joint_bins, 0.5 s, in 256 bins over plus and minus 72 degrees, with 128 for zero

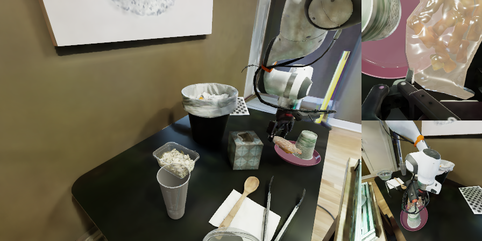R joints 32 45 -57 -138 77 134 -66, 378 -214 66, 4 16 -99, 36 92 16, 81. Camera 209 603 553, 63 -63 -46, -72 -69 -3

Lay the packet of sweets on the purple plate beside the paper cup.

128 128 128 128 128 128 128 204
